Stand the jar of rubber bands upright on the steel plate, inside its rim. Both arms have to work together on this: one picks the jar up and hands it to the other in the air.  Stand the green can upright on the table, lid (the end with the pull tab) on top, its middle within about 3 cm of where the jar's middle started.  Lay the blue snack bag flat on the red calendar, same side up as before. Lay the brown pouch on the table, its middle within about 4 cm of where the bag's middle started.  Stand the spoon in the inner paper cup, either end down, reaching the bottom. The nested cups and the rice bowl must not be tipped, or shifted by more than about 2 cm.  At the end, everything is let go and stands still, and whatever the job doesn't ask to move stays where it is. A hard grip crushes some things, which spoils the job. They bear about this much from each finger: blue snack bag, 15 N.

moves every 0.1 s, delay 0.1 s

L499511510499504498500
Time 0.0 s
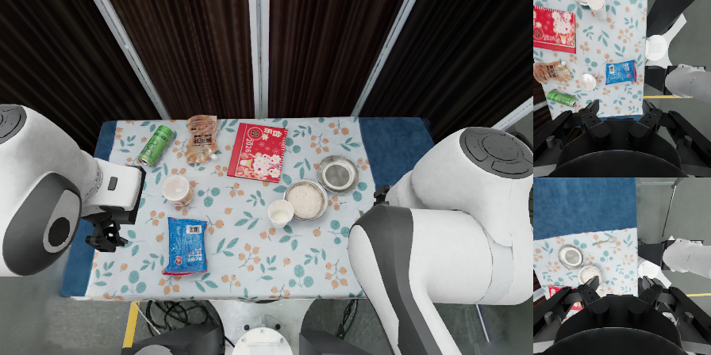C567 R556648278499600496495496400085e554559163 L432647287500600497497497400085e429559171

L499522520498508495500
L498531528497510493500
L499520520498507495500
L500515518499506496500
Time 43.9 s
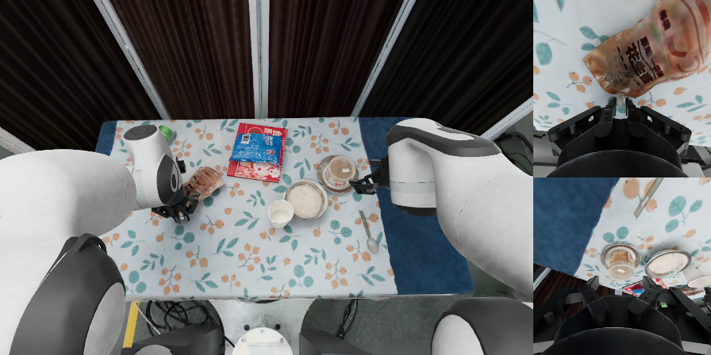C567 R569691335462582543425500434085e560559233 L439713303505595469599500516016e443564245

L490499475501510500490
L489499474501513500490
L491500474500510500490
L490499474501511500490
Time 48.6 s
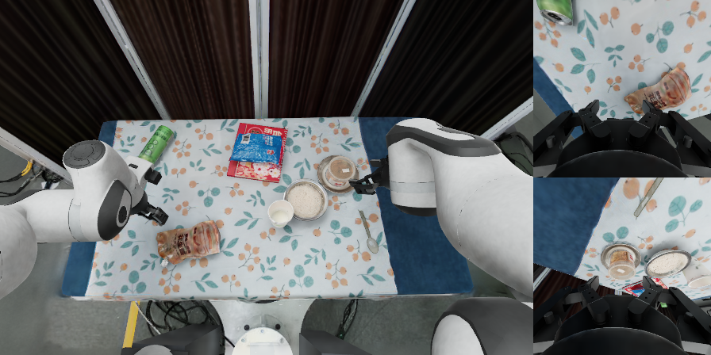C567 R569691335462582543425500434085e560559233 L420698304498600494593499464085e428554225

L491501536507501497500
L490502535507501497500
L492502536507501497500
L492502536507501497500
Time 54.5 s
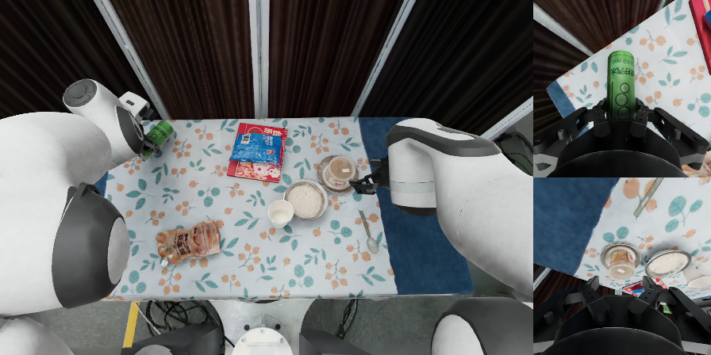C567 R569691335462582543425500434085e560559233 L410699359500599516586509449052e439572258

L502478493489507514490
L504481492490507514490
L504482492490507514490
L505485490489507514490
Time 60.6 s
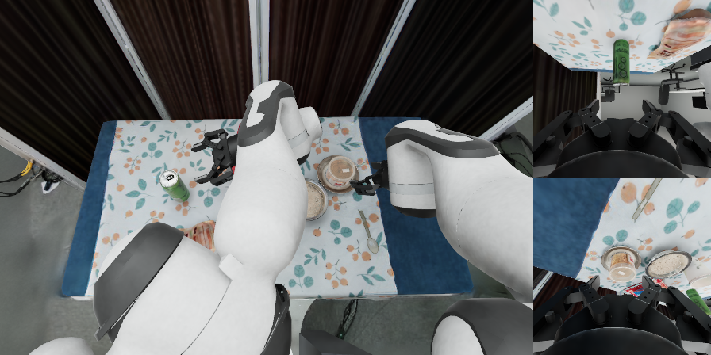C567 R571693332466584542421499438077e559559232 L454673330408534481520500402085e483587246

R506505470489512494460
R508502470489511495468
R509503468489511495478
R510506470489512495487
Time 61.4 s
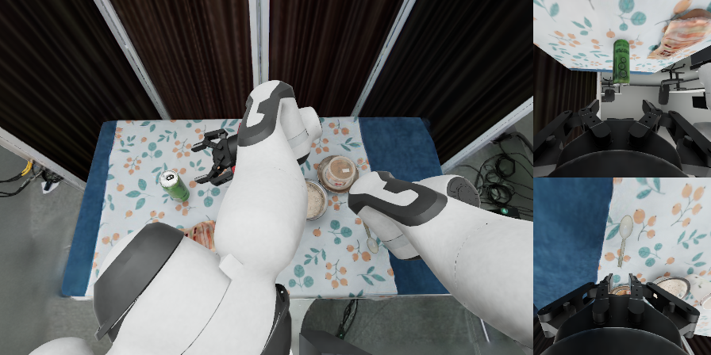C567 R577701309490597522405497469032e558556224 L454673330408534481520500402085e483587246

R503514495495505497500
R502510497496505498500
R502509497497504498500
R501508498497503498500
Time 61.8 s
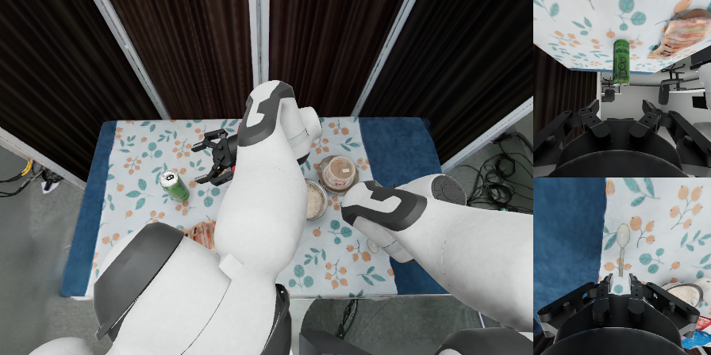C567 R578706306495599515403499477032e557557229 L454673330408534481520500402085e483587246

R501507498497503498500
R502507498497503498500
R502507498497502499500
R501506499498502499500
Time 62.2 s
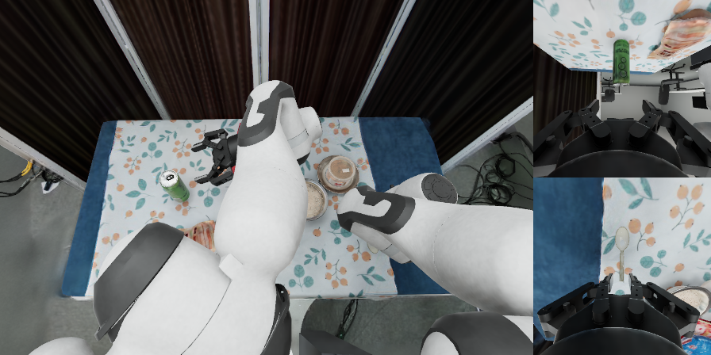C567 R579709305498599512402500481032e556558231 L454673330408534481520500402085e483587246

R501503500
hold
hold
hold
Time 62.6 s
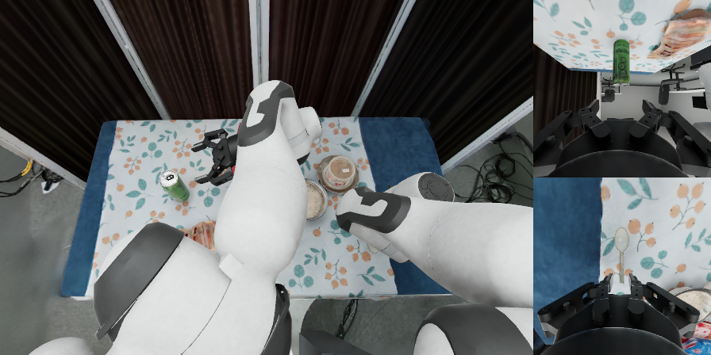C567 R579710305499599511402500482032e556559233 L454673330408534481520500402085e483587246

hold
hold
hold
hold
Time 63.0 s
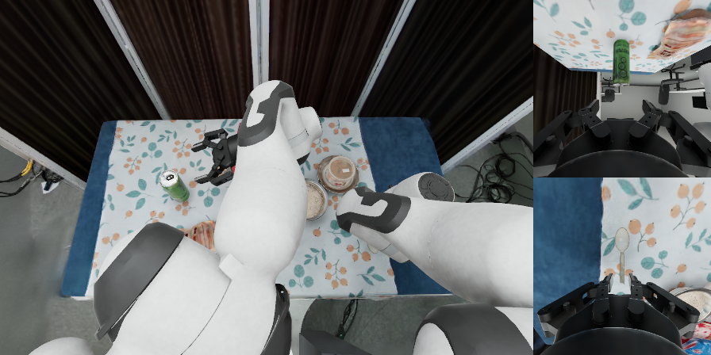C567 R579710305499599510402501482032e556559233 L454673330408534481520500402085e483587246

R499506501
R498512501
R498515502
R499512501
R500508501
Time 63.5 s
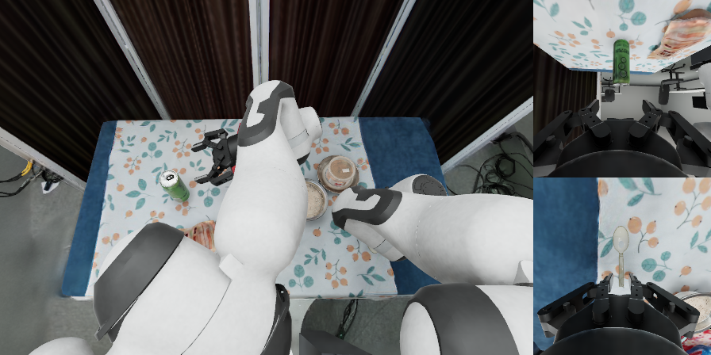C567 R578714305499600510402501482032e555561237 L454673330408534481520500402085e483587246

R500504501
R501505501
R500505501
R500508500
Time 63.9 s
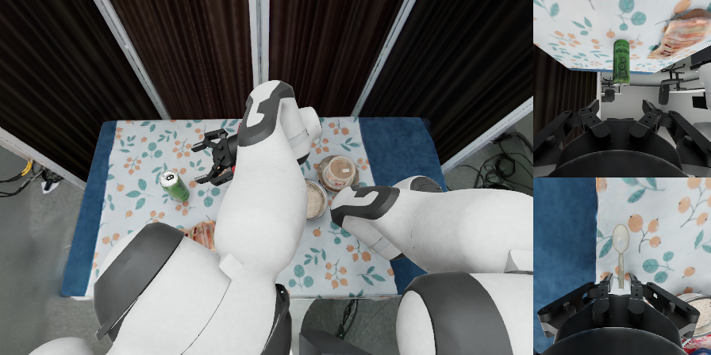C567 R578716305499599510402501482032e555563240 L454673330408534481520500402085e483587246

R500508500
R500504500
hold
R500500500
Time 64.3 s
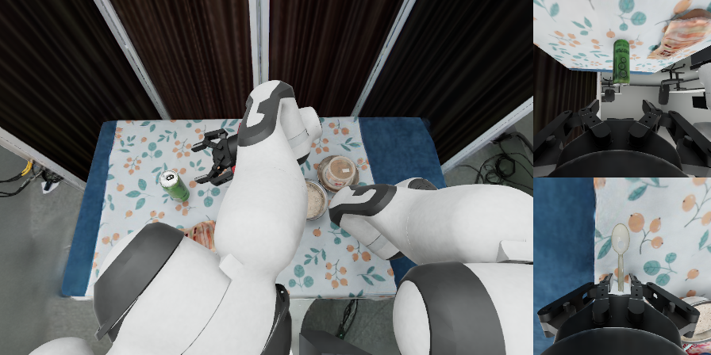C567 R578718305499600510402501482032e555564241 L454673330408534481520500402085e483587246

hold
hold
hold
R500500500500500500468
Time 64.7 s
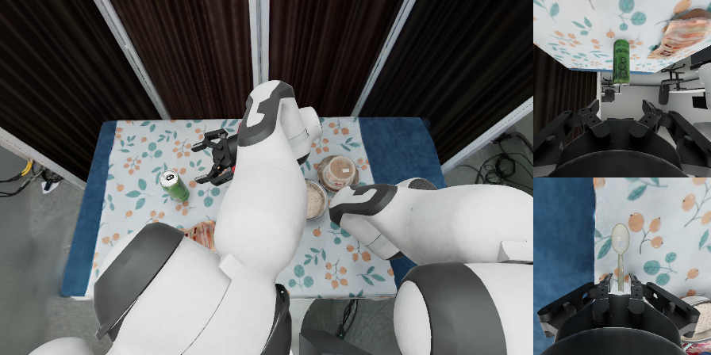C567 R578718305499599510402501482032e555564241 L454673330408534481520500402085e483587246

R500500500499500500468
R500500500499500500470
R501500500500500499480
R501500499500500500489
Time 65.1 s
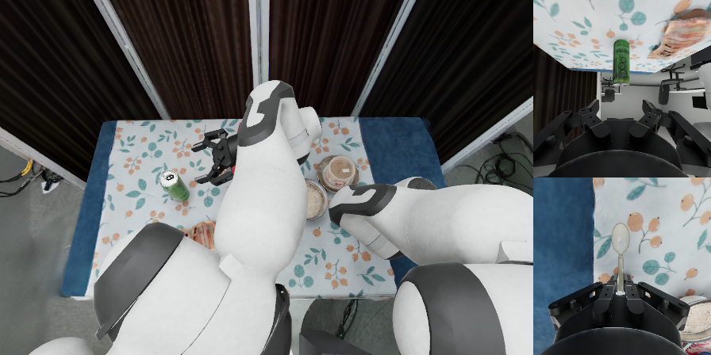C567 R578718305499600510402500482010e555564241 L454673330408534481520500402085e483587246

R500500499500500500491
R499500499500500500491
R499500499500500500491
R499481499501499501491
R498462500502498502491
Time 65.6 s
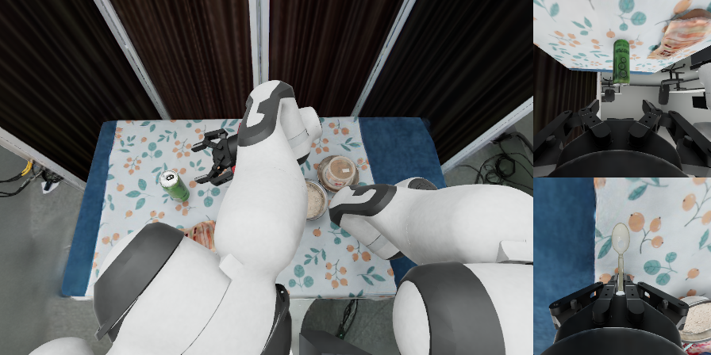C567 R578718305499599510402501482009e556563239 L454673330408534481520500402085e483587246

R492446501507494506491
R488446501511491509491
R487452500514490509491
R486453501514490509491
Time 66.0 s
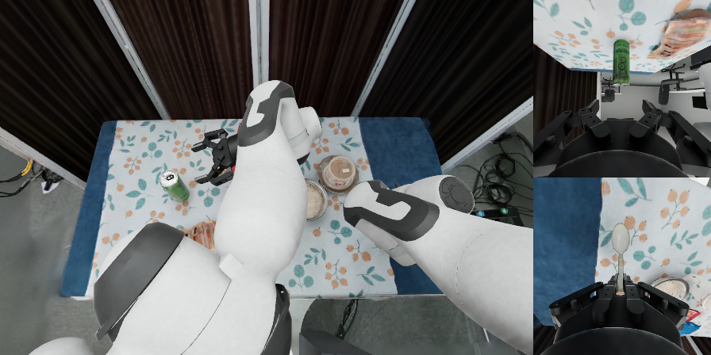C567 R575698306489597521404495472009e558555220 L454673330408534481520500402085e483587246

R484453502514490510491
R485454502513490511491
R481460502513489510491
R475466502514489510491
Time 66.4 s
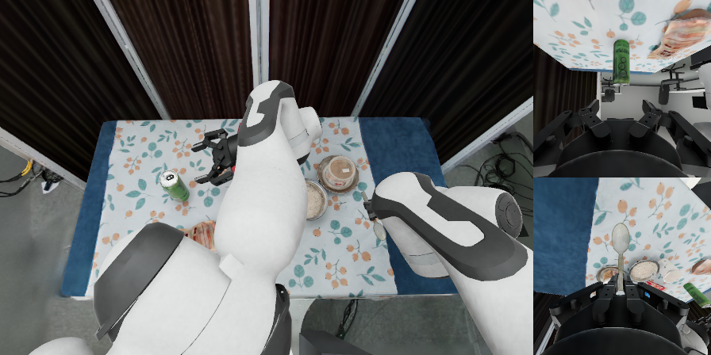C567 R568679307471589536411489456009e562552199 L454673330408534481520500402085e483587246

R468478503513491509491
R467485503513491509491
R476493503508494506491
R475496503508495506491
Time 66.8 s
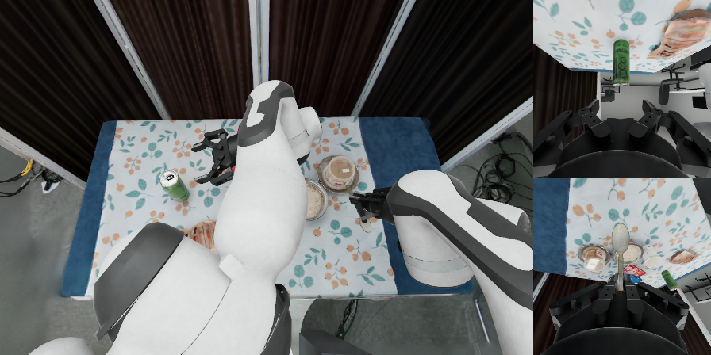C567 R555671308455577545419487443009e566553190 L454673330408534481520500402085e483587246

R470497504509493506491
R466498504510493507491
R469499504509494506491
R468499505510494507491
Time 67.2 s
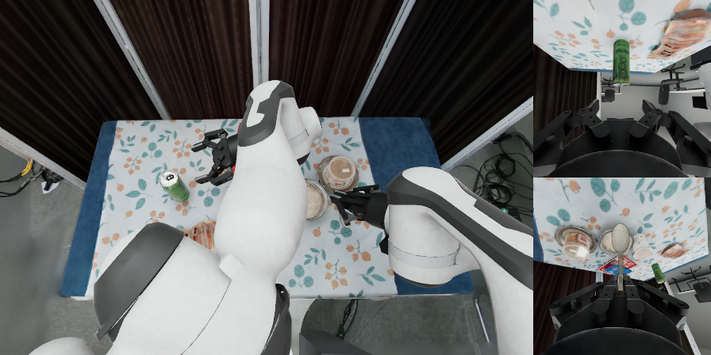C567 R543670309444567549427487433009e568553192 L454673330408534481520500402085e483587246

R469499505509494507491
R470500505509494506491
R468498506510493507491
R468498505509494507491
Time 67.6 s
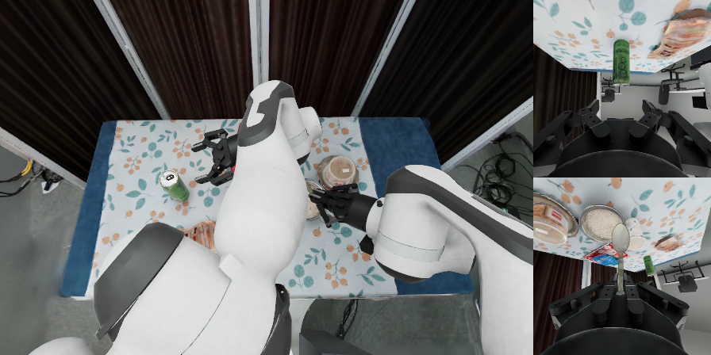C567 R529669310433555551435490425009e567552198 L454673330408534481520500402085e483587246

R469502505509493506491
R470500505509493506491
R471501505508494506491
R483501503505497503491
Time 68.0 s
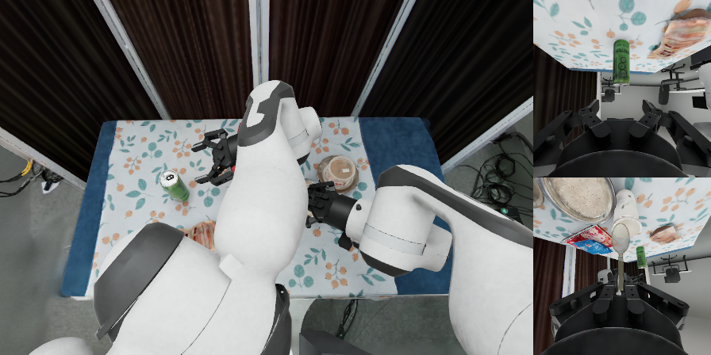C567 R516669311423542549444494418009e563552205 L454673330408534481520500402085e483587246

R487501503504498503491
R487500502505497503491
R484503502505497504491
R488503503503498502491
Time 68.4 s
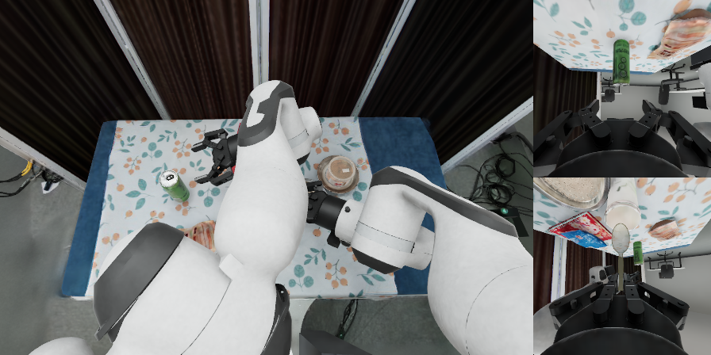C567 R509670311419535548448497415009e559553211 L454673330408534481520500402085e483587246

R491500503503498502491
R492499503502498502491
R493501502502499502491
R493502502502499501491
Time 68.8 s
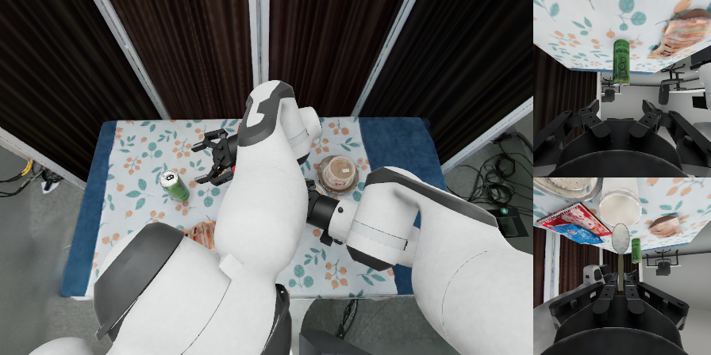C567 R505670312417531547450498413009e557553215 L454673330408534481520500402085e483587246

R492500502503498501491
R494500502
R497501502
hold
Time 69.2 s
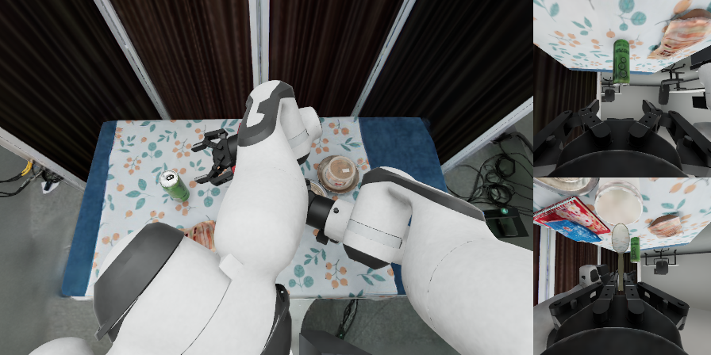C567 R503671312416528546452500412009e555554218 L454673330408534481520500402085e483587246

hold
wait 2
R501510501
R502521501
R503529500
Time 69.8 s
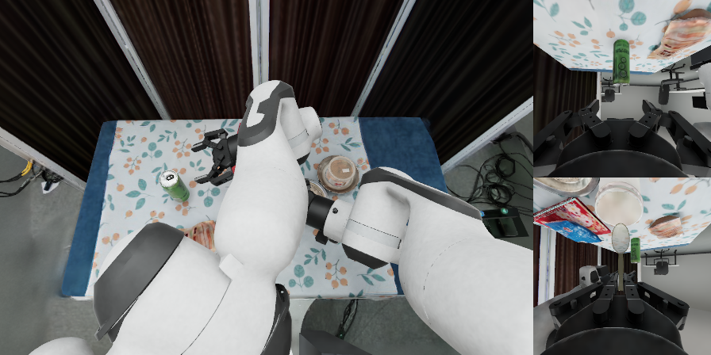C567 R503673312416529546452500412009e554554220 L454673330408534481520500402085e483587246

R504527501
R503513501
R502511500
R502512499
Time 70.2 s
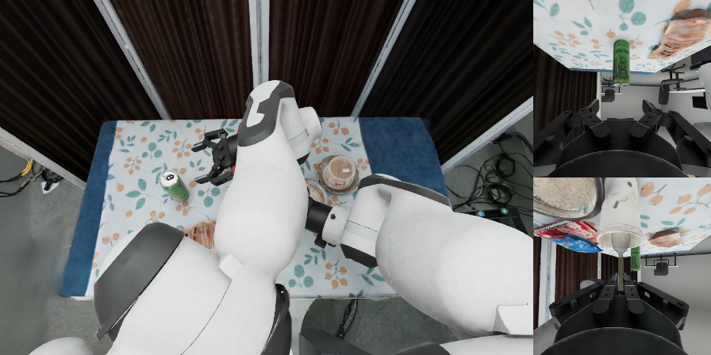C567 R504682312416529546452500412009e548558230 L454673330408534481520500402085e483587246

R502517499
R501511500
R501506501
R501506500
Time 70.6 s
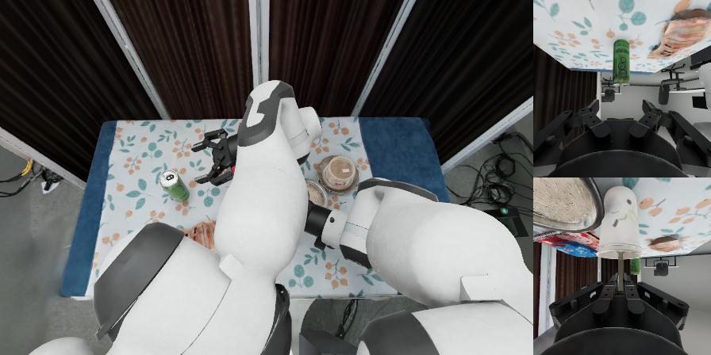C567 R504688311416529546452500412009e545561235 L454673330408534481520500402085e483587246

R502508500
R501508500
R501506501
R501507500
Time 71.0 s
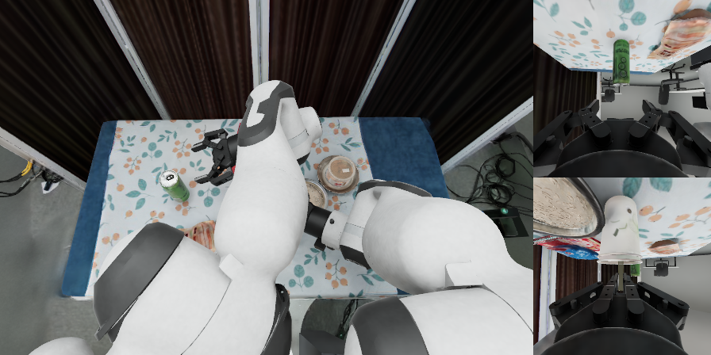C567 R505691311416529546452500412009e544562237 L454673330408534481520500402085e483587246

R501506500
R500503500
hold
hold
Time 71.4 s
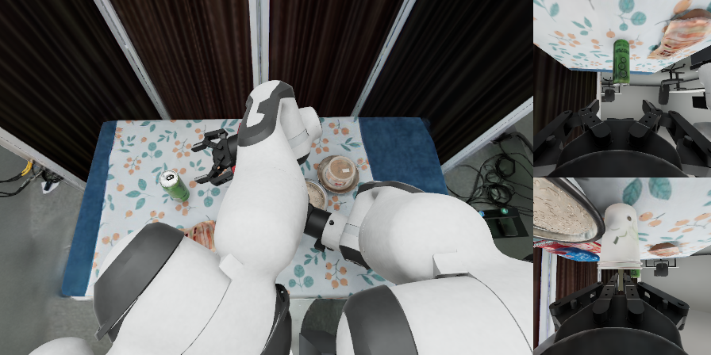C567 R505693311416529546452500412009e543564239 L454673330408534481520500402085e483587246

hold
hold
R500499500500500501521
R500500500500500501521
R510491495500500500521
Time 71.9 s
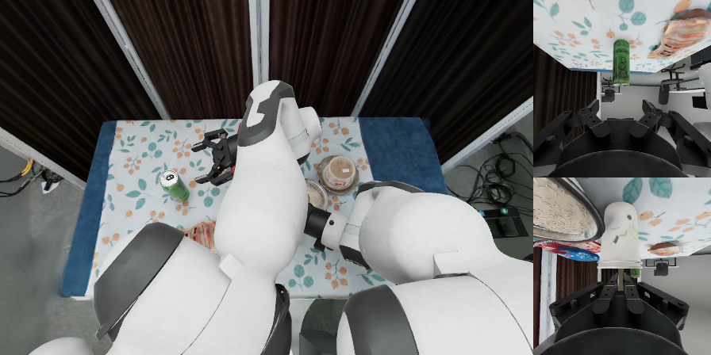C567 R505692311416528546452500412013e544563238 L454673330408534481520500402085e483587246

R520483489500500500513
R527467485
R527460485
R523455485
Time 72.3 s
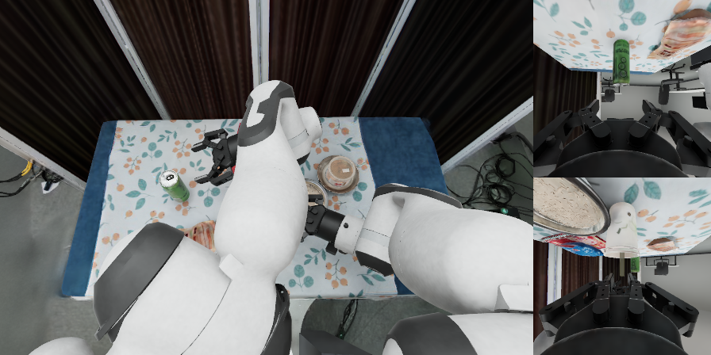C567 R513684307416528547452501413030e551558229 L454673330408534481520500402085e483587246

R523454486
R514472490
R504492495
R496506499
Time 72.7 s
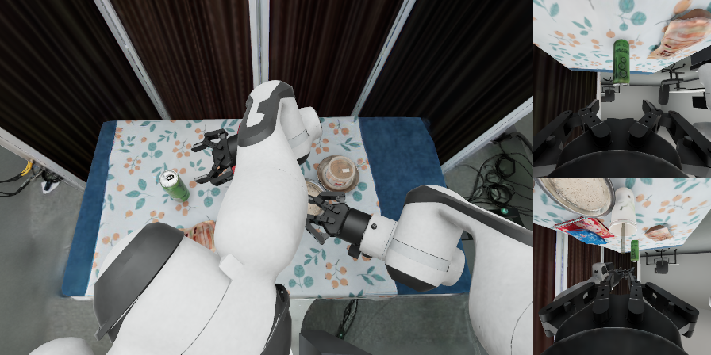C567 R521669303416527547451501413030e564553208 L454673330408534481520500402085e483587246

R497503501
R501498502
hold
hold
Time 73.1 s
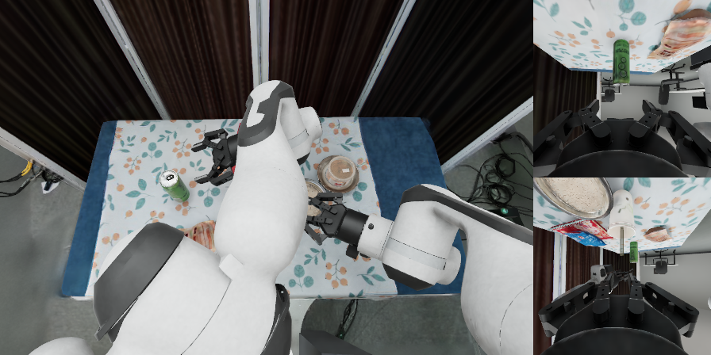C567 R520670303416528546452500412030e563553210 L454673330408534481520500402085e483587246

hold
hold
hold
hold
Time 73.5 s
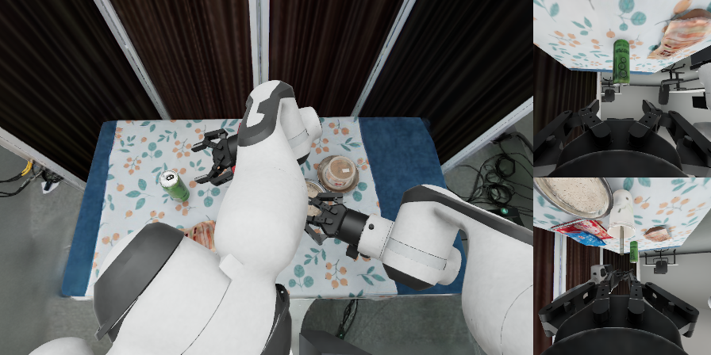C567 R520670303416528546452500412030e563553209 L454673330408534481520500402085e483587246

hold
hold
hold
hold
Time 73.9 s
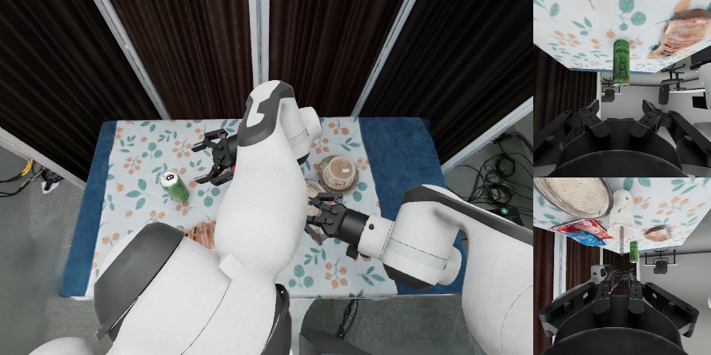C567 R520670303416528546452500412030e563553209 L454673330408534481520500402085e483587246

hold
hold
hold
hold
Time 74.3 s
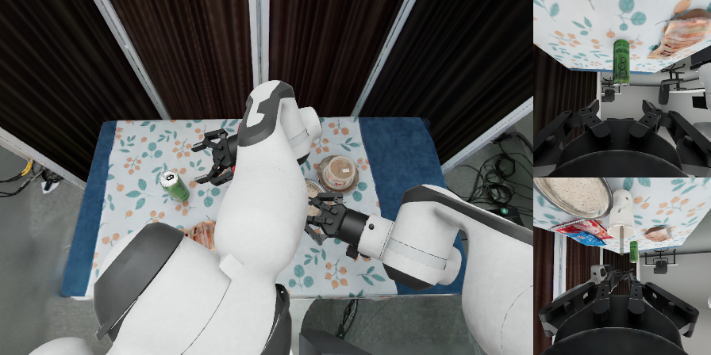C567 R520670303416528546452500412030e563553209 L454673330408534481520500402085e483587246

done
